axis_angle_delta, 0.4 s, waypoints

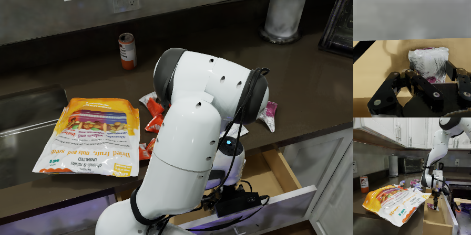R 293 -218 -152, 0 0 -100, -18 98 0, 63. Camera -316 -5 1047, 64 -7 -76, -12 -99 0

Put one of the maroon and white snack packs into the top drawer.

position: -0.1 0.0 0.0; rotation: 0.89 0.45 0.05 0.4; gripper: 8.7
